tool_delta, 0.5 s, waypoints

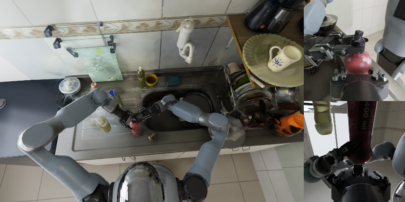R -116 863 286, -76 -35 -55, 58 1 -81, 29. L -104 963 282, 67 64 -38, -49 0 -87, 60. Camera 1266, -1 90 43, 100 1 0

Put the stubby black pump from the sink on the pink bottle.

R516500494501501501487 L500500500500500500479
